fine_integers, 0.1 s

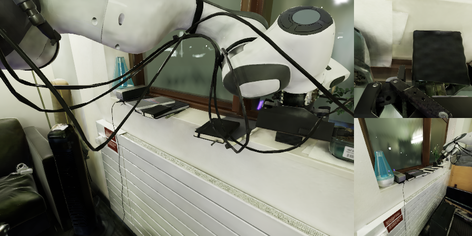R 777 -386 47, 67 8 -74, -11 99 0, 85. Camera 191 -484 264, 69 63 -35, 67 -74 -2
77749,-38598,4742,-1350,23990,582,8455

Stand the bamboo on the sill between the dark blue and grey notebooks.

77828,-38474,4638,-1285,24057,516,4335
